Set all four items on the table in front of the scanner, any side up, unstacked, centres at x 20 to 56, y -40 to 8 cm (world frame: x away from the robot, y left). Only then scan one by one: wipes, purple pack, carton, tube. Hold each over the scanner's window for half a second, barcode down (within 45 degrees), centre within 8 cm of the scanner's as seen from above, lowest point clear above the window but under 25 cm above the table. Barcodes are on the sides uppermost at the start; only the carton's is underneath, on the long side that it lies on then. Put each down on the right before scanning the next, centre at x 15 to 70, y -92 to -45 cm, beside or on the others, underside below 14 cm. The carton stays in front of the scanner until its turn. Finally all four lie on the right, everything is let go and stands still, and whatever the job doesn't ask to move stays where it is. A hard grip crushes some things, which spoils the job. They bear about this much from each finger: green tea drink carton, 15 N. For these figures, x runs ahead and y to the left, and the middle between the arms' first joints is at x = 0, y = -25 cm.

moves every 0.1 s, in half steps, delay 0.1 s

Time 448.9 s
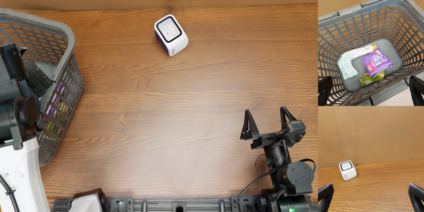C571 R565674308487497599598515514101 L408637308444571542564505576101

L471476508504482490500
L475478506507484493500
L478478506505486494500
L482480505504490496500
L480480506504490496500
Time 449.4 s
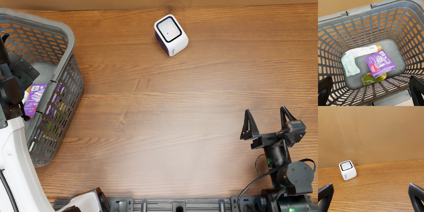C571 R565674308487497599598515514101 L404635309444574536558504581101

L482484505503488494500
L482484505504490496500
L487486505506492497500
L492488503507494498500
L496488502507496498500
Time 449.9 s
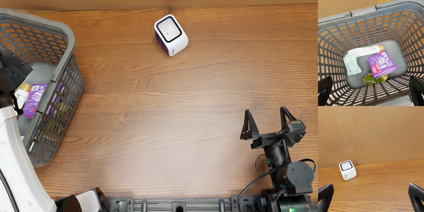C571 R565674308487497599598515514101 L401634309444576533555504584101

L496488502507496498500
L496488502507496498500
L496488502507496498500
L497490503
L497494503
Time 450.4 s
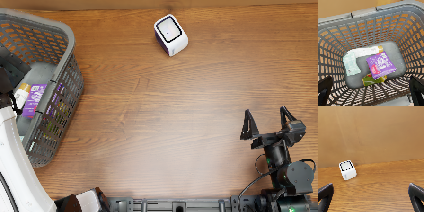C571 R565674308487497599598515514101 L401633309444576534554502584101

hold
hold
hold
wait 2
L493518496496496499500
L486538492493494493500
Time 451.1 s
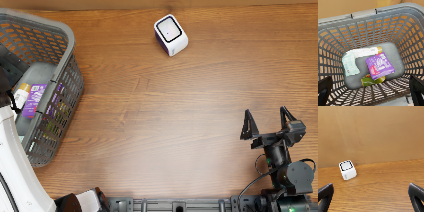C571 R565674308487497599598515514101 L401633310444576534553501585101

L478566488488490489500
L476584485487488488500
L477588484487488485500
L477584481488488486484
L477580481491488486484
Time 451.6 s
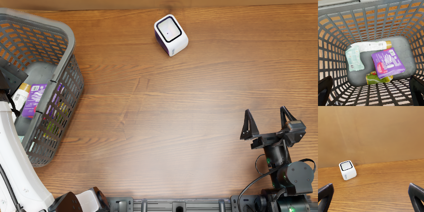C571 R565674308487497599598515514101 L395646307448582523546505589097

L478584479490488485492
L478588479490486485500
L478590482487488485500
L478594482485488483500
L478596482485488483500
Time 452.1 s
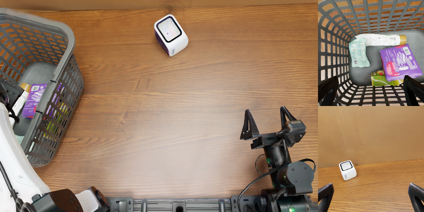C571 R565674308487497599598515514101 L389663302454588511536508593086

L477596481487488485500
L478596479487488485500
L480596478487486485500
L481596479488488483500
L484592479488488483500
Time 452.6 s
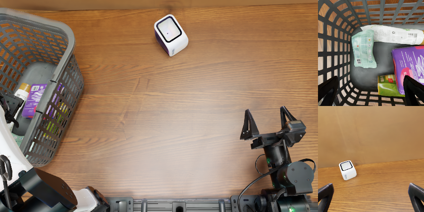C571 R565674308487497599598515514101 L383679299461592501529511595086

L488584481490490485500
L491574483490492488500
L495562485493494490500
L498554487494496492500
L503540489496496493500
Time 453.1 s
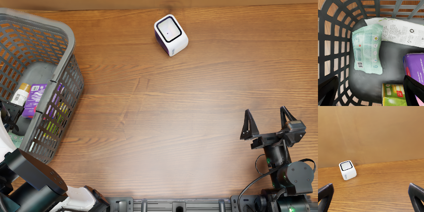C571 R565674308487497599598515514101 L379692296469595493523515596086

L504536490496498493500
L503534491494498495500
L503536491494498495500
L504538490494498495500
L504536490496498493500
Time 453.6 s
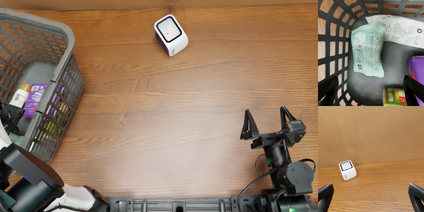C571 R565674308487497599598515514101 L378696296471595492522515596086

L504532490496498493500
L505530491497498494500
L507528493
L510524493
L508520491
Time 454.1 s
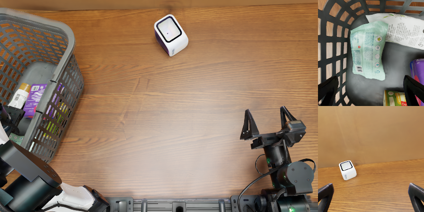C571 R565674308487497599598515514101 L377699296472596491521515597086

L507518493
L507518493
L507518493
L505514494
L504508496
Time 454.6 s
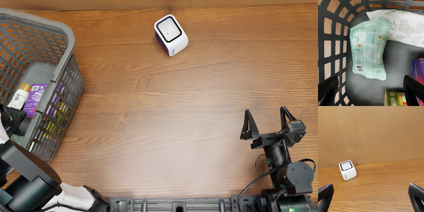C571 R565674308487497599598515514101 L378700295473596490521516596086

L501504499
hold
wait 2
L494522495500502500500
L488542489
L487558482496506499500
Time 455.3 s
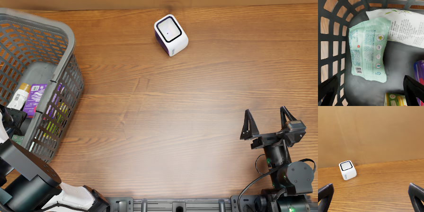C571 R565674308487497599598515514101 L377703295473596491520515597086

L490558482494508497500
L491546486494510497500
L493536490497510497500
L493530496499508499500
L496526499497508497500
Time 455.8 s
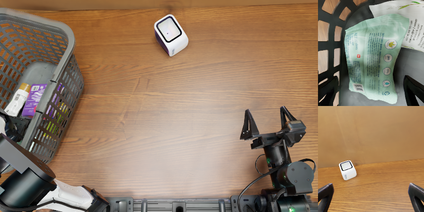C571 R565674308487497599598515514101 L374713292473596490521516597086

L499520499497508497500
L497516503501506499500
L497514503504506498500
L499516504506506497500
L500514503504506496500
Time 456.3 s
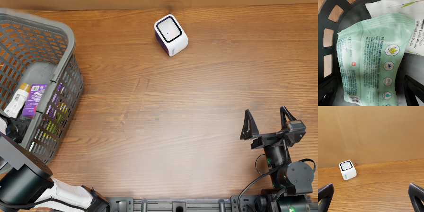C571 R565674308487497599598515514101 L373717293473596492522514597086

L500512503508504494500
L500510506514504494500
L500508503511504494500
L504508498507504496500
L505506494
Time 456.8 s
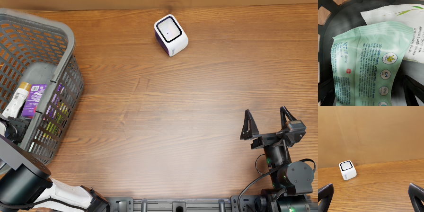C571 R565674308487497599598515514101 L372719295475597500523505597085

L507504493
L507504490
L507504490
L507504490
L507504490
L507504490
L507504490
L507504490497504497494
L507504490497504497494
L507502490496504499488
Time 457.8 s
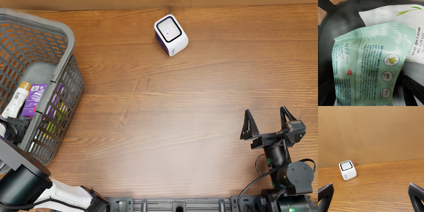C571 R565674308487497599598515514101 L372720295475597503523503597080

L505502489494502500488
L505502489494502500488
L504502487494502500488
L501502490494502500488
L500500492494500500488
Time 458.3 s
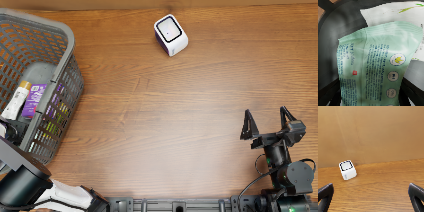C571 R565674308487497599598515514101 L373720295476597504524502597069

L500500492496500502494
L498500493496500502494
L498502493496500502494
L500500494497500500504
L500500494
L500500494
L500502494
L500502494
L500502494
L500500494
L504468501
L507436510
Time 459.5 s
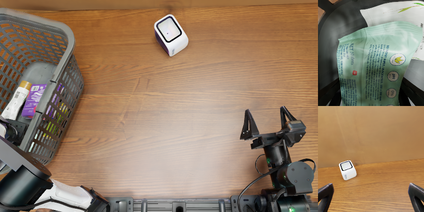C571 R565674308487497599598515514101 L374719294477597502525504597069

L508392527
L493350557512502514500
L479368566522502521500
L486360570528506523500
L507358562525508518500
